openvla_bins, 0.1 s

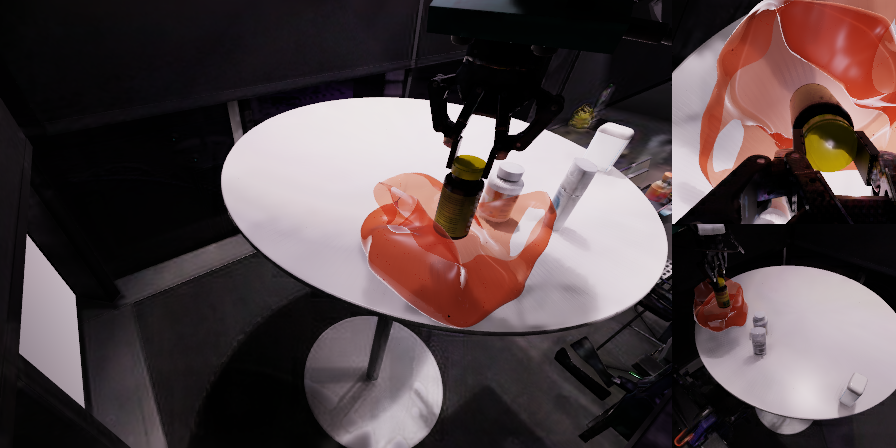R 166 -76 400, -3 78 62, -86 -34 38, 39. Camera 350, 4 -78 -63

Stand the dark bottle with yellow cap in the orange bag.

125 134 135 128 128 128 0
